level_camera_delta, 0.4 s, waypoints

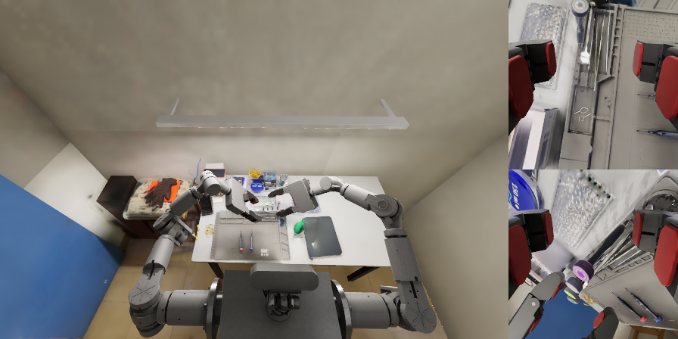R 137 1158 648, -60 78 19, 40 49 -77, 106. L 13 1117 583, 51 85 7, 8 4 -100, 106. Camera 1219, 0 78 63, 100 0 0

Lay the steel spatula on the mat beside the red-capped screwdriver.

R500500500500500500499 L522532504500506498500
